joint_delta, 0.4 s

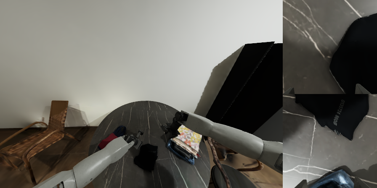R joints -57 -52 73 98 -4 -24 71, 547 -151 261, -8 33 -94, 97 26 1, 44. L joints 31 39 -61 -90 51 47 -5, 583 88 93, 38 -34 -86, -65 -76 1, 56. Torso joints -167. Base. Camera 152 65 870, 87 0 -49, 0 -100 0

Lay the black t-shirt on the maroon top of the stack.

R500500500500500500500502 L531498449519533475485500
